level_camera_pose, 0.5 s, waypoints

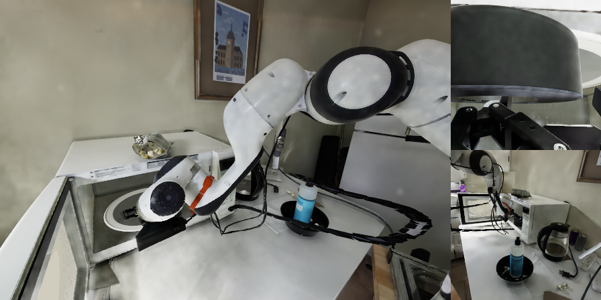R -278 405 533, -49 58 65, -80 0 -60, 88. Camera 502, 1 30 95, 100 -4 0
R431601383451558565420500440088

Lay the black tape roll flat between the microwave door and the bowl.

R430602383451560563421500439048
